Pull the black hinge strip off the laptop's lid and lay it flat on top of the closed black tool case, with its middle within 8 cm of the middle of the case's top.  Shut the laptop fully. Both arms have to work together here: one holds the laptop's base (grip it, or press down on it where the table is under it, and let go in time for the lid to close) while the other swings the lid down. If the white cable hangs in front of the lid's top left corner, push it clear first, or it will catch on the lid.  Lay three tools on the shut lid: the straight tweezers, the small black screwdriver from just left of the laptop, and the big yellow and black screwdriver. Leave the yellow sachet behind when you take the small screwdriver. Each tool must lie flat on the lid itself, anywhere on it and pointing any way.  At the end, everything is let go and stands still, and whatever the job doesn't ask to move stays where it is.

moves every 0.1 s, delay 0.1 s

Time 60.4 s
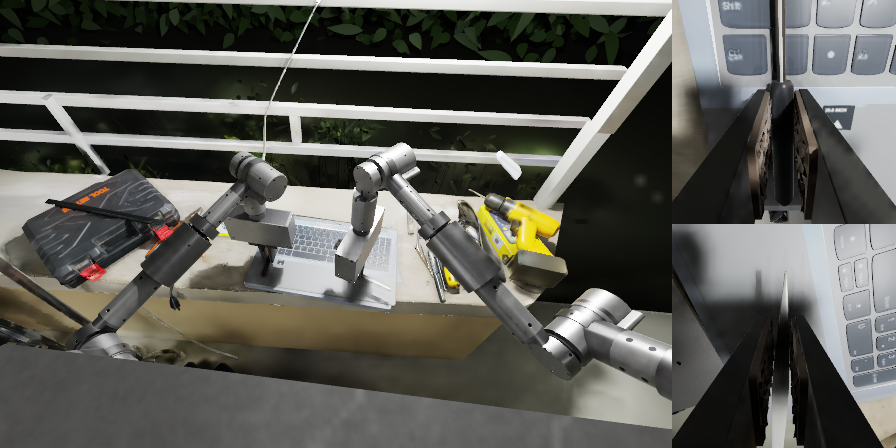C552 R513666337500600499536501593007e579610279 L460674354500600499599500484010e414621280 E507551

R486502490500483500500 Le493500502
R491508493500491500500 Le492500503
R494511496
R496511497500499500500
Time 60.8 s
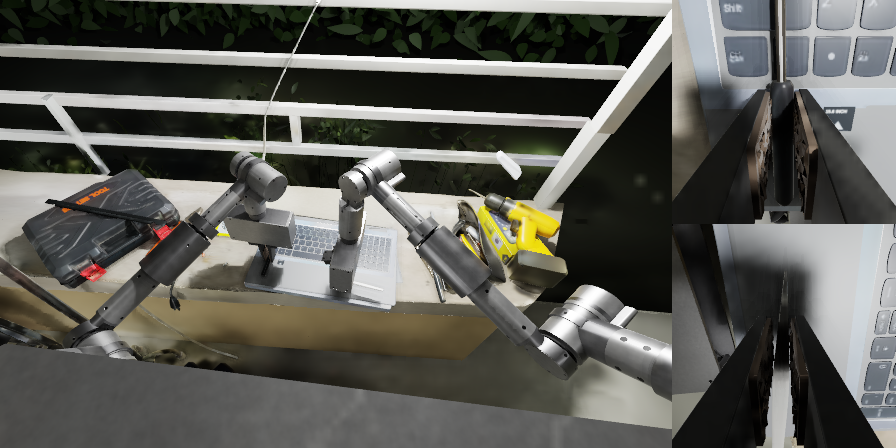C552 R508668334500600499522501598007e578609278 L460674354500600499599500484010e413621281 E507551

R497509498
R498506499
R500505499
R500505500
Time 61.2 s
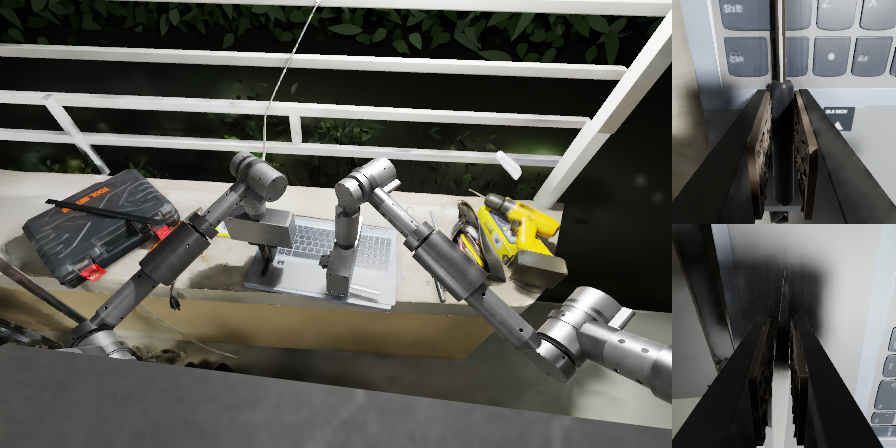C552 R507671333500600499521501598007e577609278 L460674354500600499599500484010e413621281 E507551

R500505500
R500505500
R500505500 Le494500501
R500504500 Le493500502
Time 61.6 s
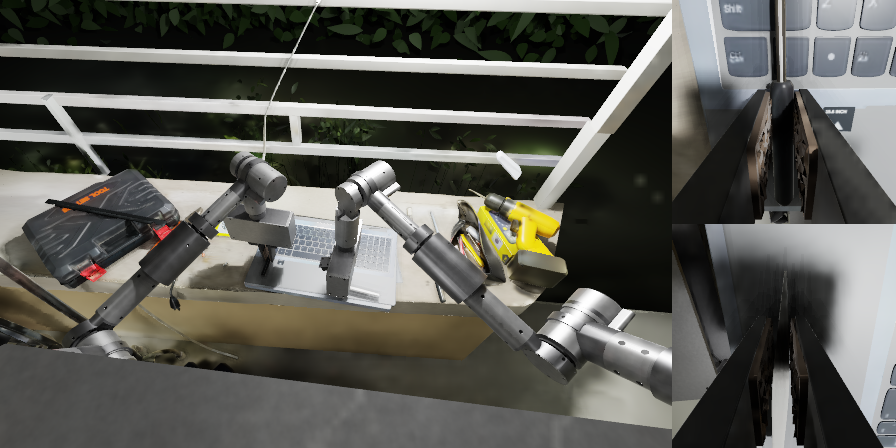C552 R507673333500600499521501598007e577610277 L460674354500600499599500484010e412621281 E507551

R500502500
hold
hold
hold
R501500500501500500512 L500500500501500500515
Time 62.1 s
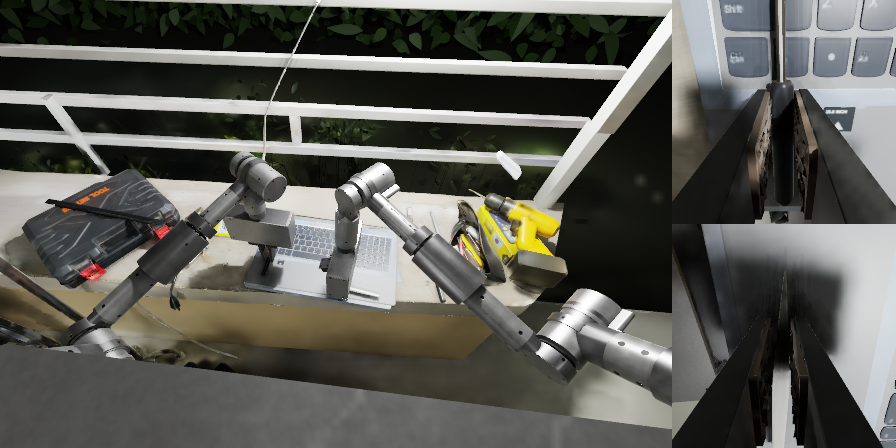C552 R507674333500600499521501598007e577610277 L460674354500600499599500484010e411621282 E507551

R500500500501500500512 L500500500501500499515
R500501500500500500505 L499500499500500500507
L499500500
hold
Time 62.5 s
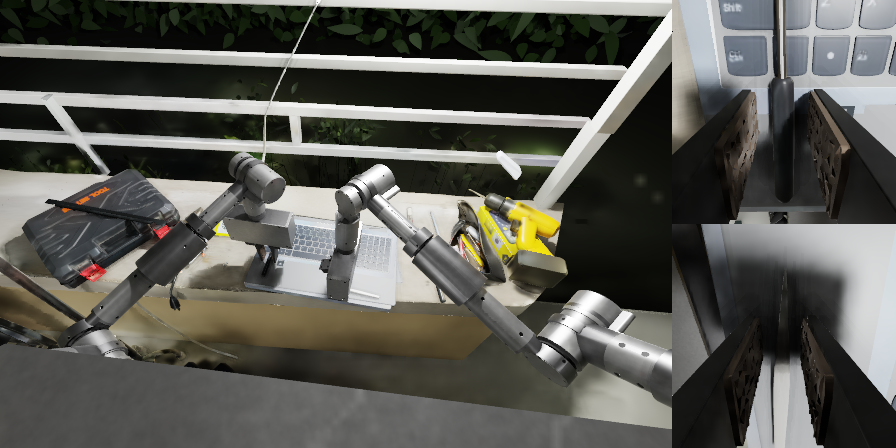C552 R507674333500600499521501598019e578610277 L460674354500600500599500484024e411621281 E507551

hold
R501487500 L500490500
R502475501 L500479500
R513469505 L489470498
R523466510 L478466496
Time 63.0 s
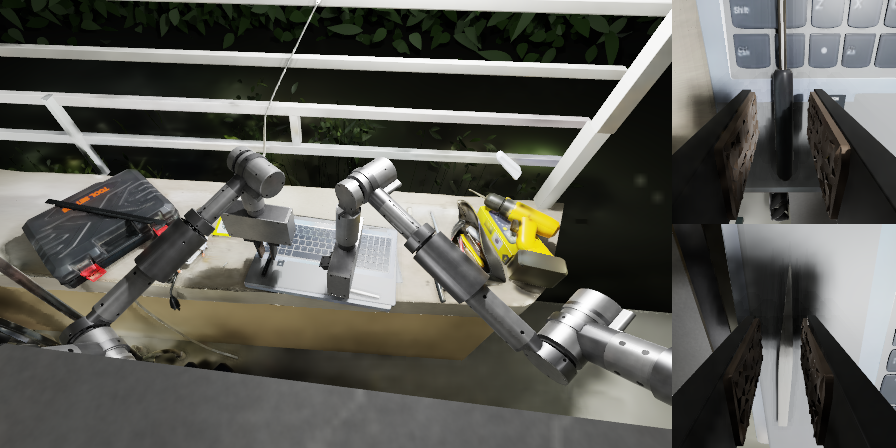C552 R509666333500600499521501598019e579610278 L459666354500600500599500483024e410621282 E507551

R523477511500502500500 L473470495
R517489510501504500500 L473475495
R513493508501505500500 L476480495
R515494510501509501500 L476479496
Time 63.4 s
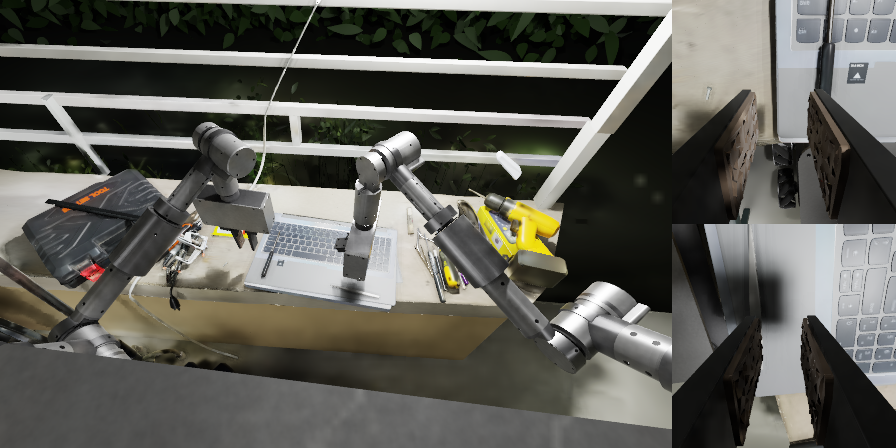C552 R516659337500600500524500597019e582609281 L449656352500600500599500484024e406621283 E507551

R518496512502513502500 L475477495
R515498510502511502500 L480482496
R517498512502513502500 L484487497
R522498517503517502500 L485487497
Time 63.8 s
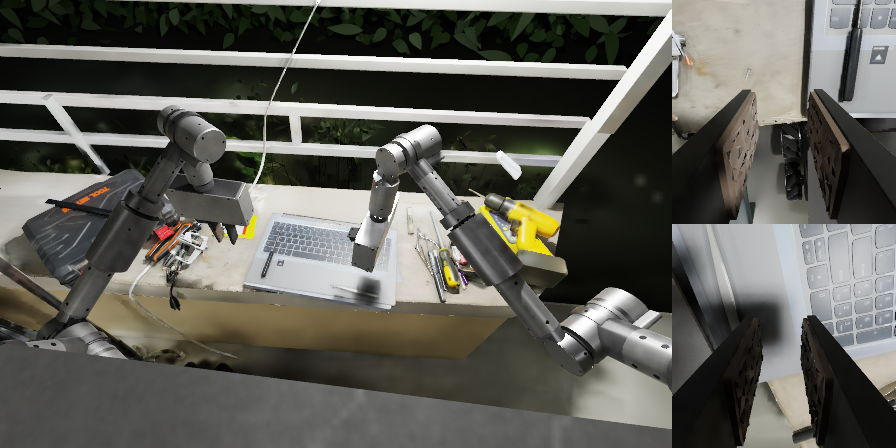C552 R522657342498600502540499592019e586611280 L440648350500600500599500484024e402621283 E507551

R526498519503518502500 L491492499
R526498519503518503500e507505493 L498498500
R526498519503518503500e506505493
R525498518503518502500
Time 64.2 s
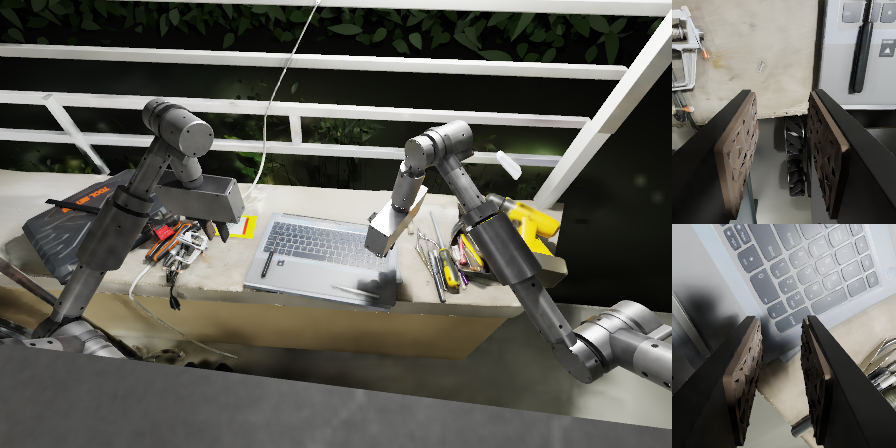C552 R532656350495600508563497578019e590613278 L437645349500600500599500484024e401620284 E507551

R525498519503518502500
R526498519503518503500
R526498519503518503500
R525498519503518502500
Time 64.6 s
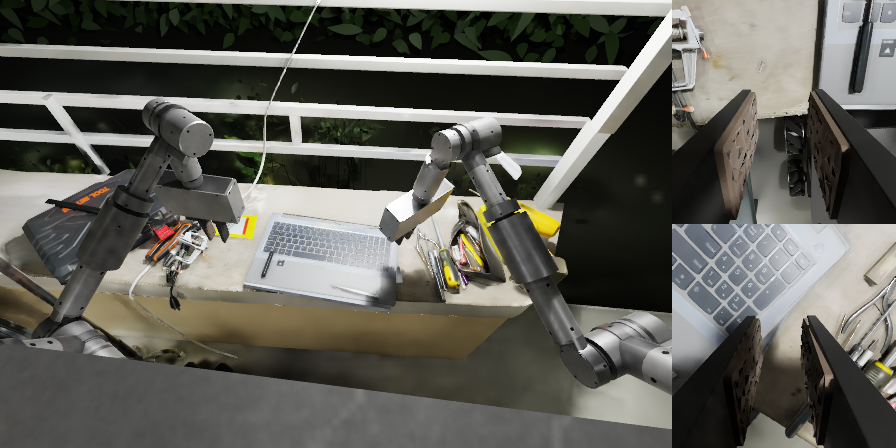C552 R543655358494599514582497558019e592614277 L437645349500600500599500484024e401620284 E507551

R526498519503518502500
R526498518503518503500
R526498518503518503500
R525498519503518502500
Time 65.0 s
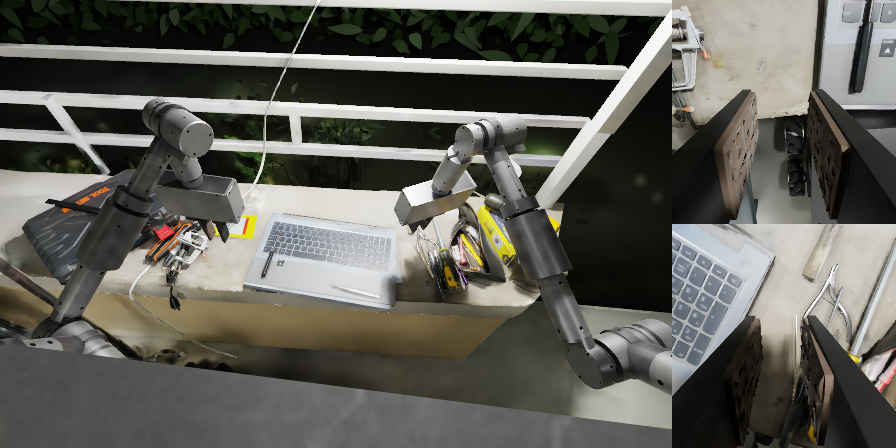C552 R553654366495598519594498533019e595614276 L437645349500600500599500484024e401620284 E507551

R524499517503517502500
R523500514503516502500
R522503510502510501500
R519504507501503500500
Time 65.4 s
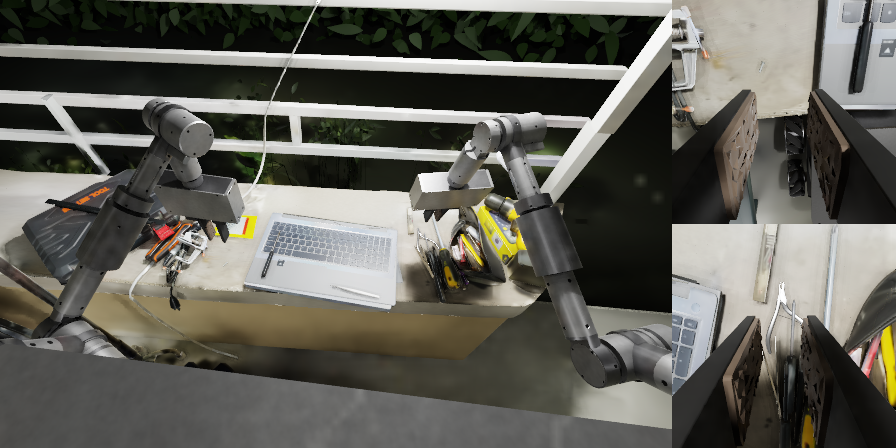C552 R563654373497597525599500510019e596614276 L437645349500600500599500484024e401620284 E507551

R517504505
R512502503
R509503502
R508503501
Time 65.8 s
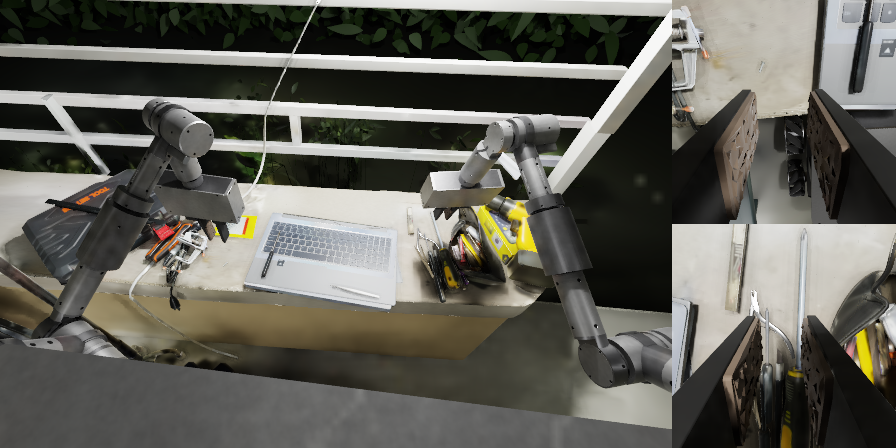C552 R569655375498597526600500508019e599614276 L437645349500600500599500484024e401620284 E507551

R508503501
R506503501
R505502501
R505502500
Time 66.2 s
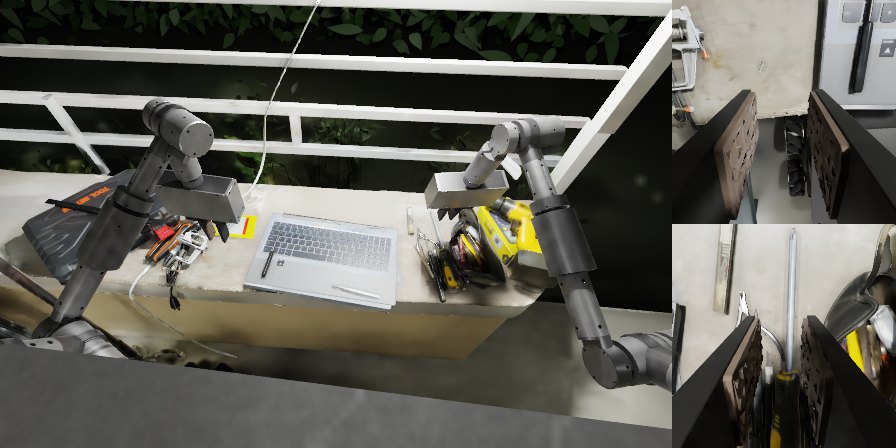C552 R572656376498597525600500508019e601615276 L437645349500600500599500484024e401620284 E507551

R505502500
R504502501
R503501501
hold
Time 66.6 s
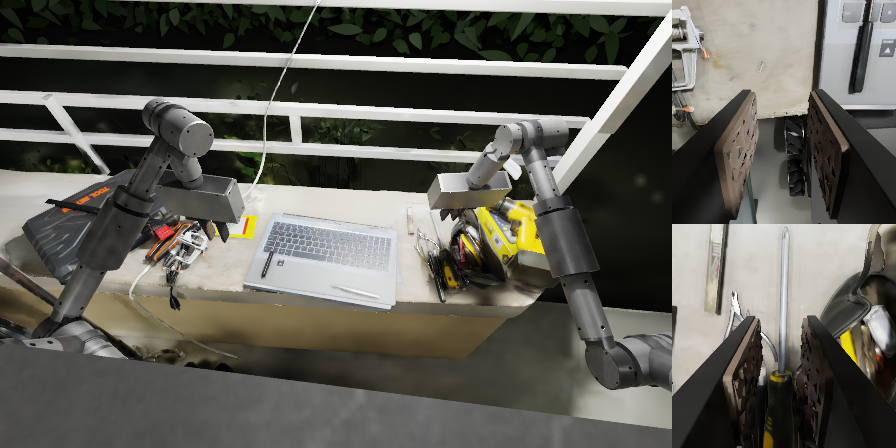C552 R573656376498597525600500508019e601615276 L437645349500600500599500484024e401620284 E507551

hold
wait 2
R500510501500501501500
R499519502
R500526503499501500500
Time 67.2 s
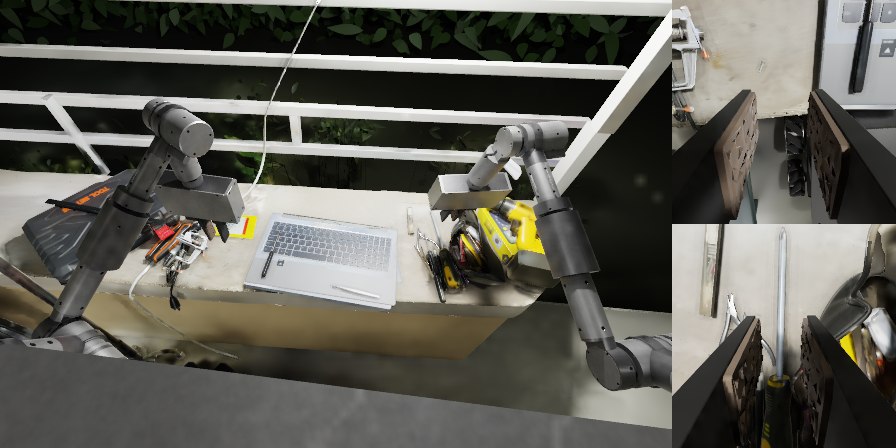C552 R574659377498597526600500508019e602615275 L437645349500600500599500484024e401620284 E507551

R500526503
R500516502
R500514501500501500500
R499515502
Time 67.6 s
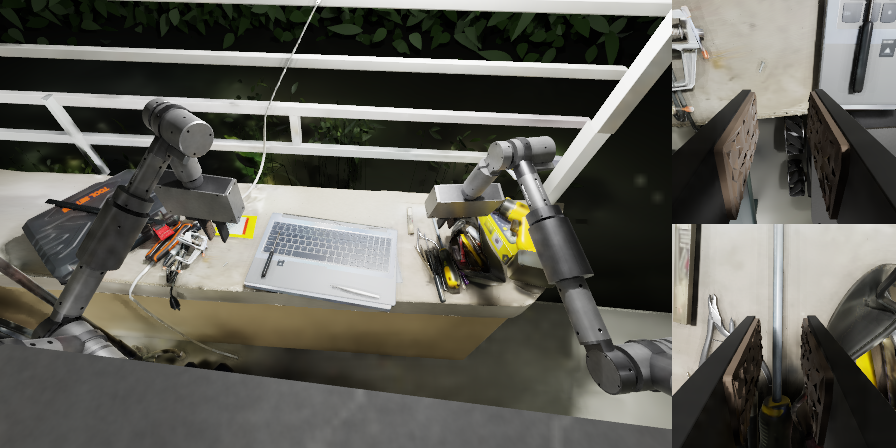C552 R574668378498597525600501506019e601616274 L437645349500600500599500484024e401620284 E507551

R500513501
R500510500
R500509500
R500508500
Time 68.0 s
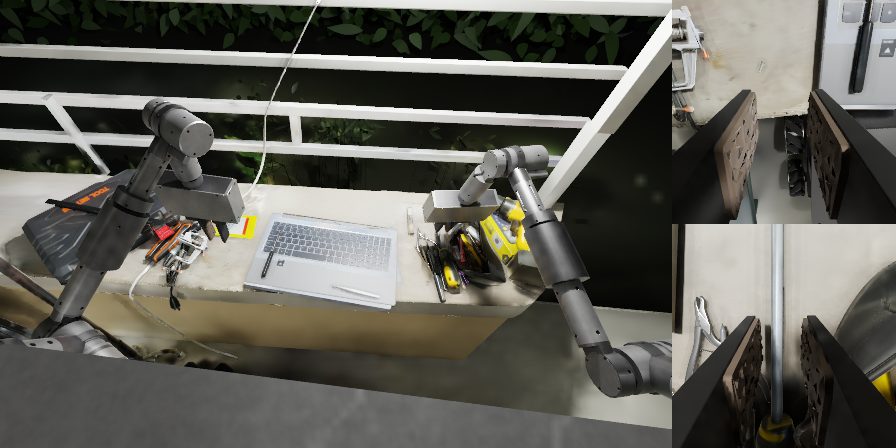C552 R574672379498597525600501506019e601616274 L437645349500600500599500484024e401620284 E507551

R500505500
R500504500
R500505500
R500506499
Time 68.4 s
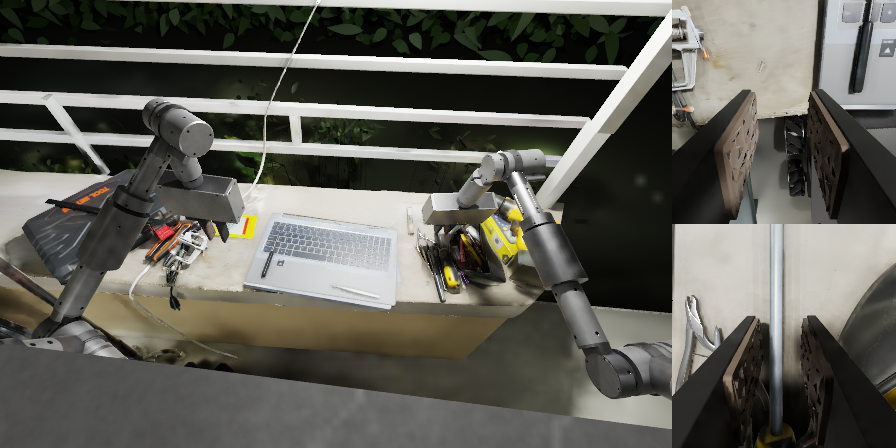C552 R574675379498597525600501506019e601616273 L437645349500600500599500484024e401620284 E507551

R500505499
R500505500
R500504500
hold
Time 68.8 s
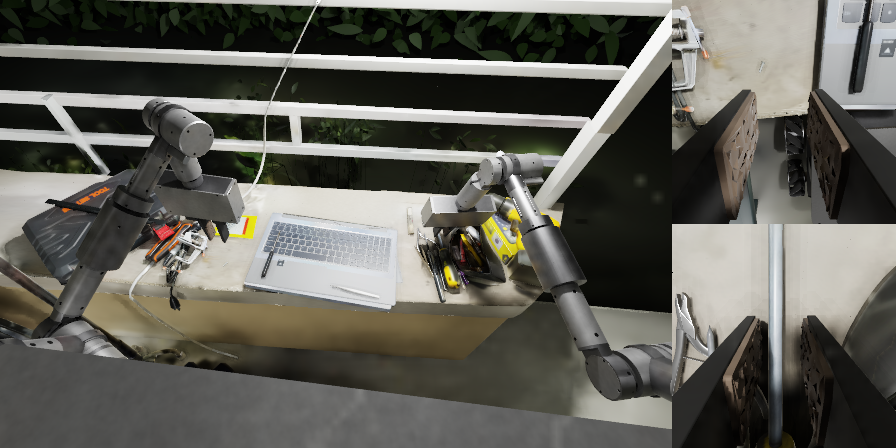C552 R574677379498597525600501506019e601616273 L437645349500600500599500484024e401620284 E507551

hold
hold
hold
R500500500500501500481
R500500500500501500481
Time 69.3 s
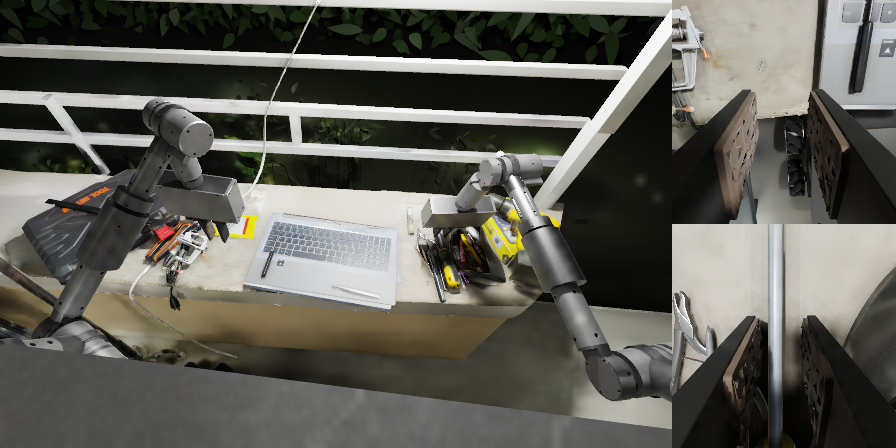C552 R574677379498597525600501505007e601616273 L437645349500600500599500484024e401620284 E507551

R500500500500500500493
R500500500500500500493
R500500500500500500493
R500500500
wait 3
R500488500
R500475500
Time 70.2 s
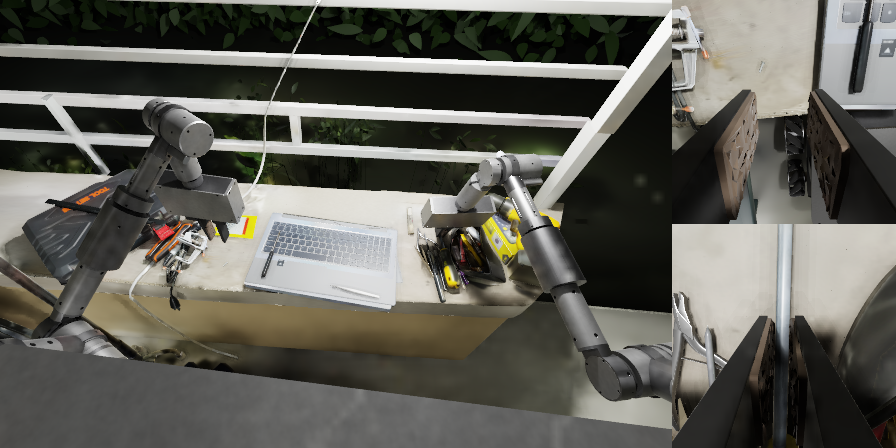C552 R574677378498597525600501505007e601616273 L437645349500600500599500484024e401620284 E507551

R495468500
R490466500500498500493
R481473498500495500493
R473480497500492500493
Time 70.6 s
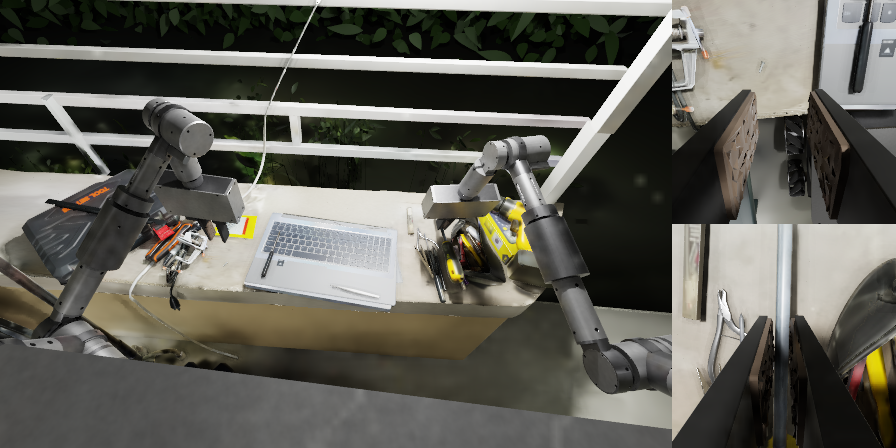C552 R571666377498597524600500507007e600615275 L437645349500600500599500484024e401620284 E507551

R469487495500492500493
R468490493500493500493
R469493491500489500493
R471496491501485500493
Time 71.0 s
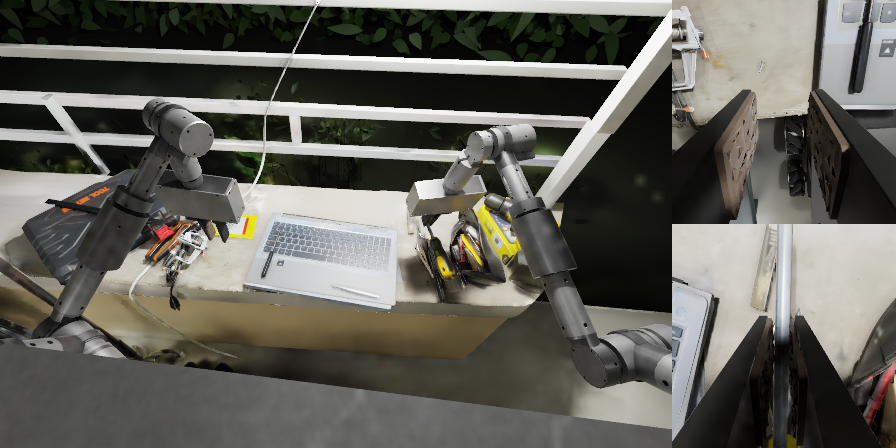C552 R557660374494597523598500522007e596614276 L437645349500600500599500484024e401620284 E507551

R471499490500485500493
R469500488500485500493
R468500488500485500493
R468501488500485501493
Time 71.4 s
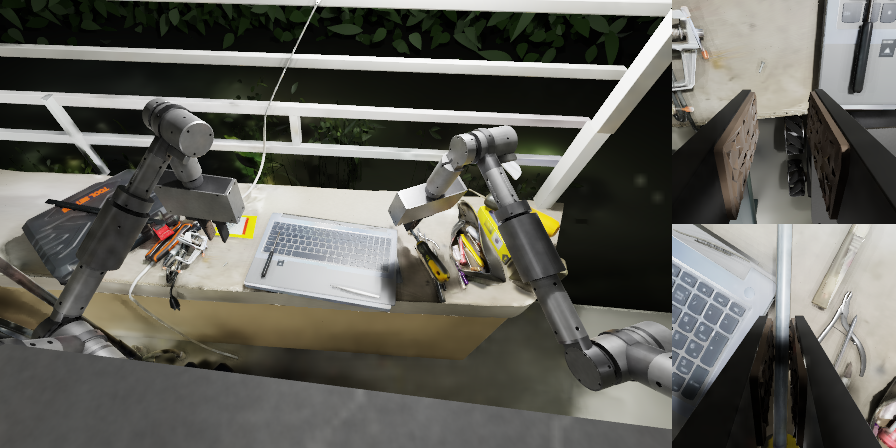C552 R545660369489597522590500543007e593614276 L437645349500600500599500484024e401620284 E507551

R468501488500485501493
R468501487500485500493
R467501487500485500493
R468501488500486500493
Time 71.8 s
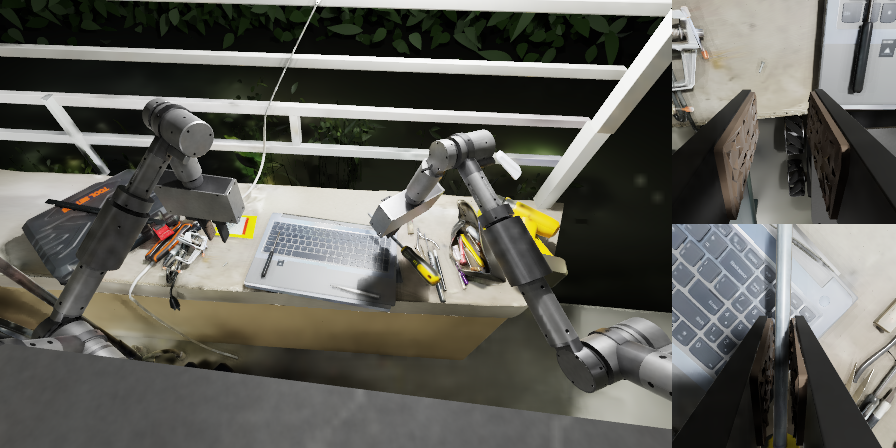C552 R532660363484597519578501563007e590614276 L437645349500600500599500484024e401620284 E507551

R468501488500486500493
R468501488500485500493
R468501488500485500493
R468500488500485500493
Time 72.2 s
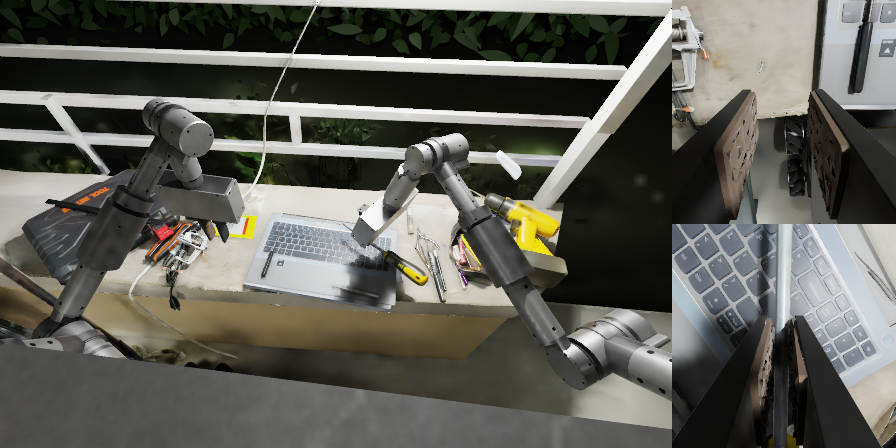C552 R520661359481597515565501576007e586612276 L437645349500600500599500484024e401620284 E507551

R467500487500485500493
R468501487500485500493
R468501487500485500493
R468501488500485500493
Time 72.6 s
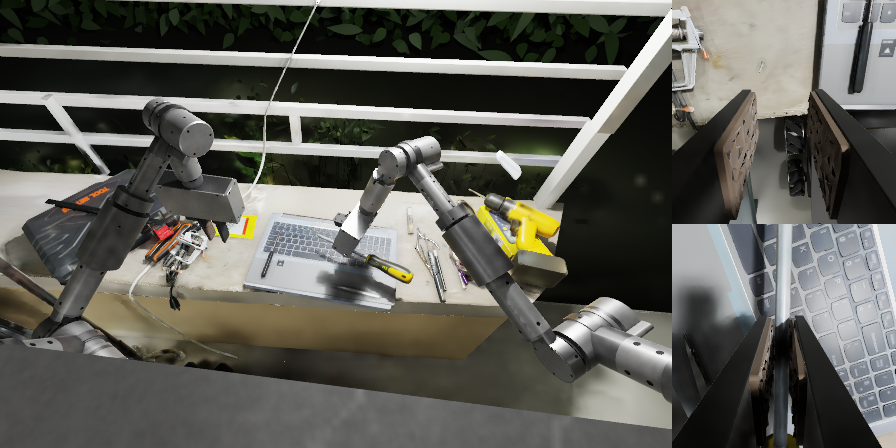C552 R507661353478597510546501589007e581610278 L437645349500600500599500484024e401620284 E507551

R468501488500485501493
R468501488500485501493
R472505489500487500493
R477507491500489500493
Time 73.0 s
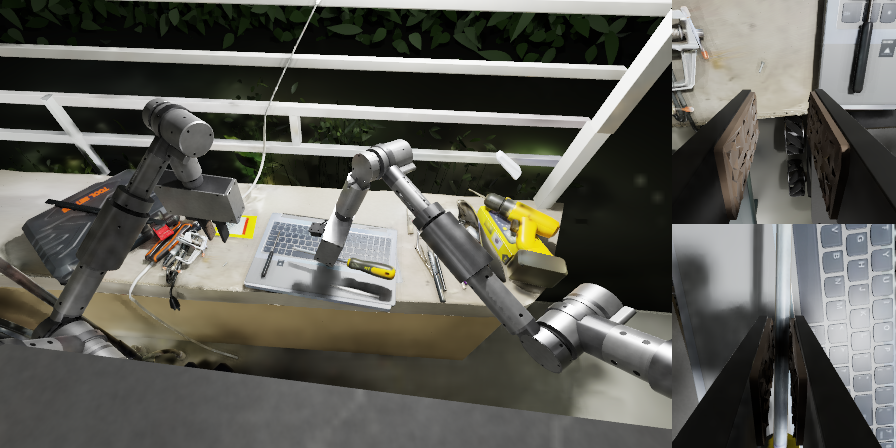C552 R494663348476597505526502597007e576607280 L437645349500600500599500484024e401620284 E507551

R487505495500493500493
R495508498
R498513500
R499513500
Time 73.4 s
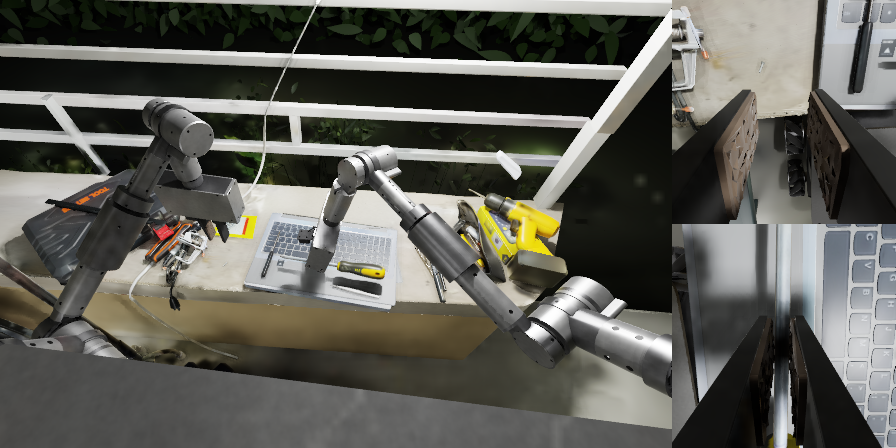C552 R489666346475597503517501598007e573605281 L437645349500600500599500484024e401620284 E507551

R499510499
R499508499
R499505500
R500504500
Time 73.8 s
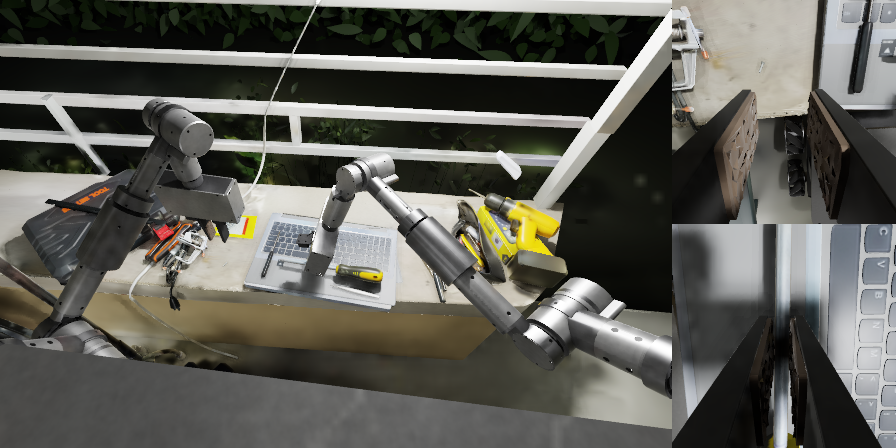C552 R488669346475597503517501598007e573605280 L437645349500600500599500484024e401620284 E507551

R500504500
R500505500
R500505500
R500505500
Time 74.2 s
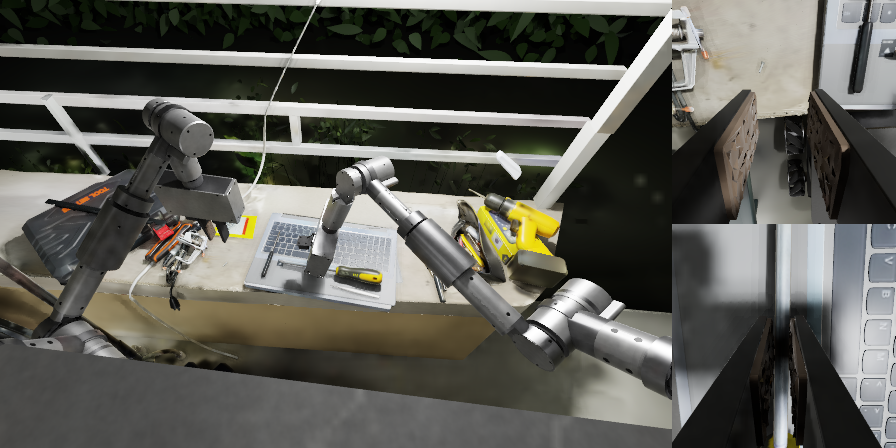C552 R488671346475597503517501598007e572606280 L437645349500600500599500484024e401620284 E507551

R500503500
hold
hold
hold
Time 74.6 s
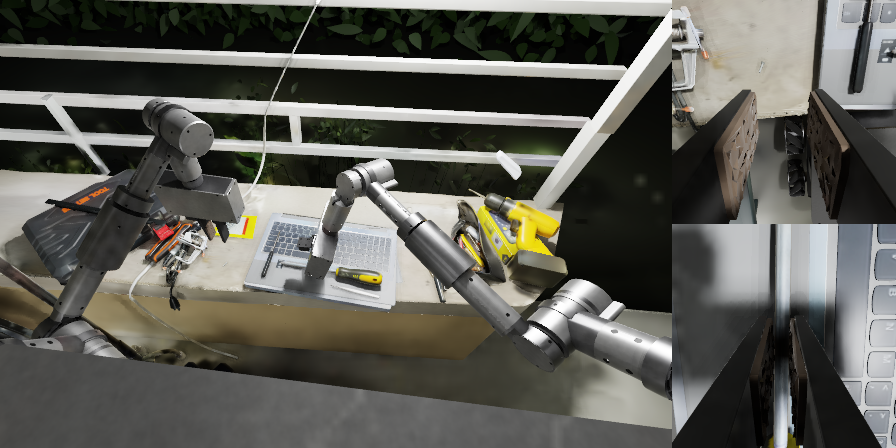C552 R488672346475597503517501598007e572606280 L437645349500600500599500484024e401620284 E507551

hold
R500500500500500500514
R500500500500500500513
R500500500500500500505
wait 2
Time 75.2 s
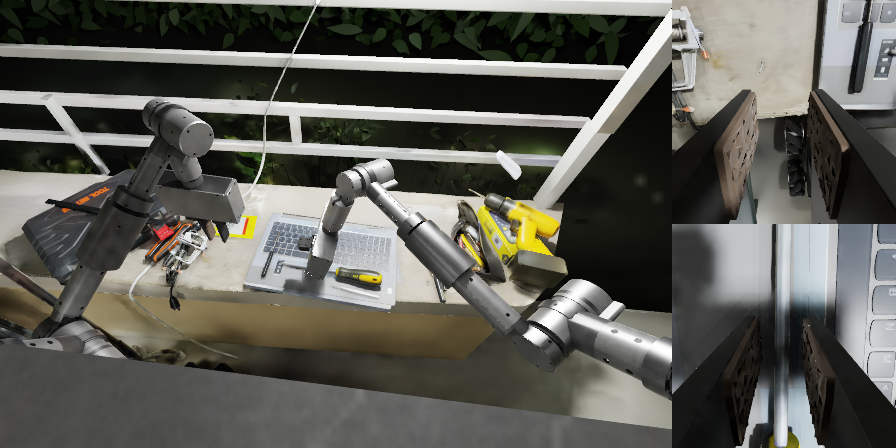C552 R488672346475597503517501598019e573606280 L437645349500600500599500484024e401620284 E507551

hold
R500489500
R500477500
R506465496
R512457492
R520459488
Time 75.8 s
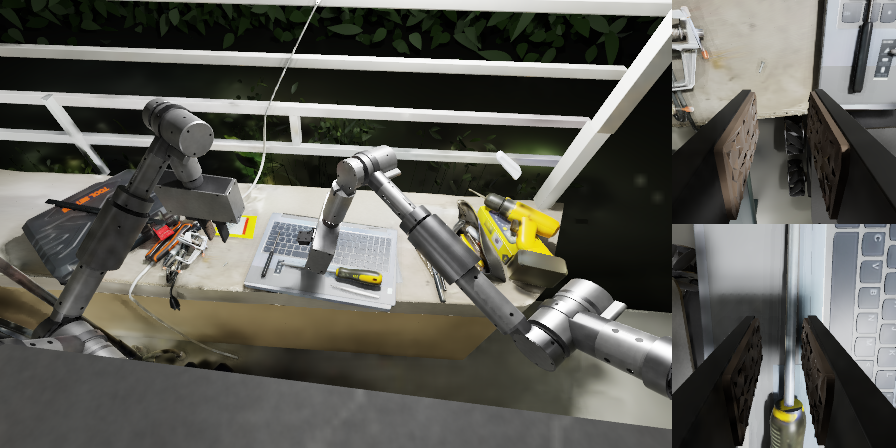C552 R490661344475597503516501599019e574606280 L437645349500600500599500484024e401620284 E507551

R526464484
R523475486
R516482490
R508491496
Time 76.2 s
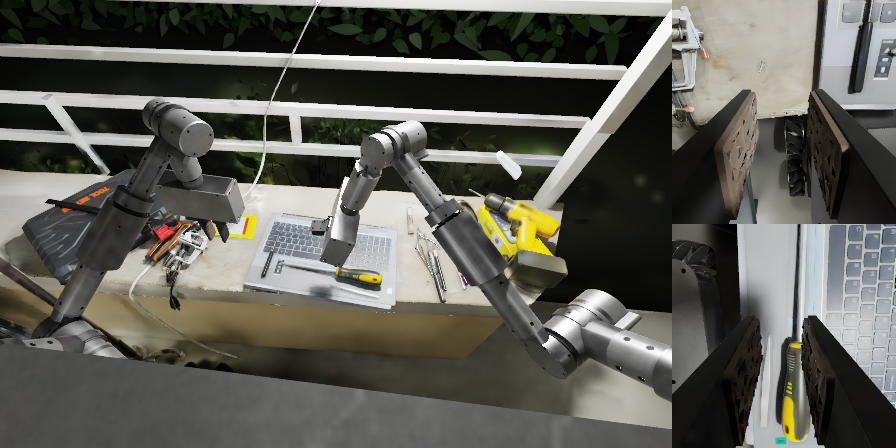C552 R498648339475597503516501599019e578609279 L437645349500600500599500484024e401620284 E507551

R502498499
hold
hold
hold
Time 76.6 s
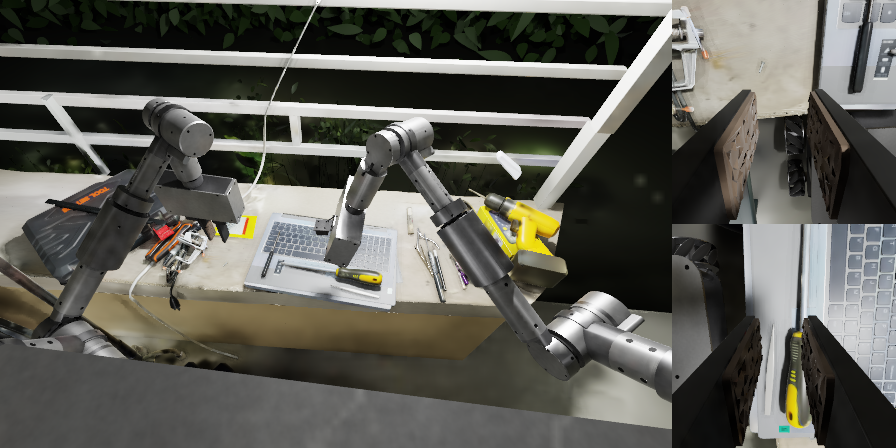C552 R500646338475597503516501599019e579609278 L437645349500600500599500484024e401620284 E507551

hold
hold
hold
hold
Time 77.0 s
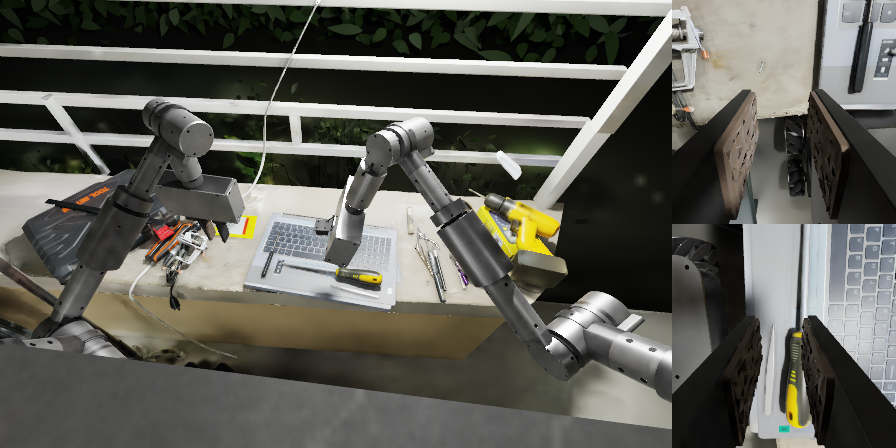C552 R500646338475597503516501599019e579609278 L437645349500600500599500484024e401620284 E507551

hold
hold
hold
hold
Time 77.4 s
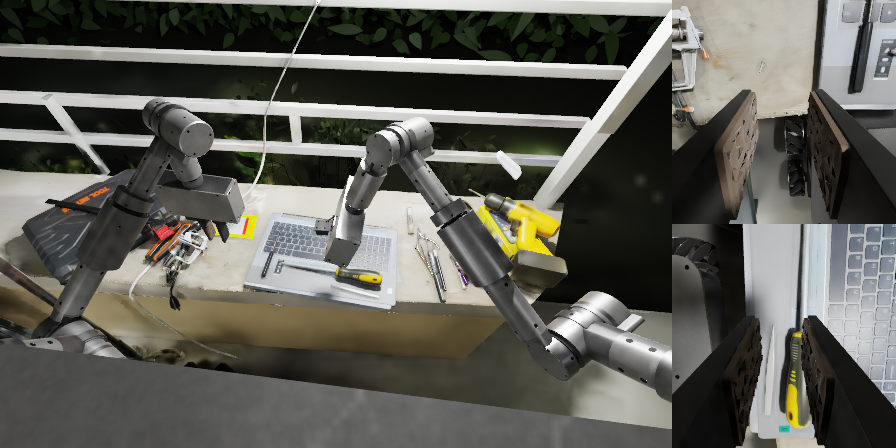C552 R500646338475597503516501599019e579609278 L437645349500600500599500484024e401620284 E507551

hold
hold
hold
hold
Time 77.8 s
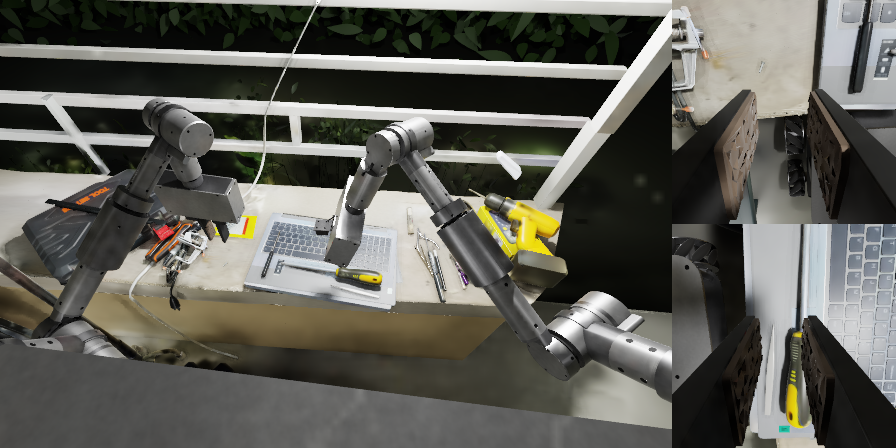C552 R500646338475597503516501599019e579609278 L437645349500600500599500484024e401620284 E507551

done
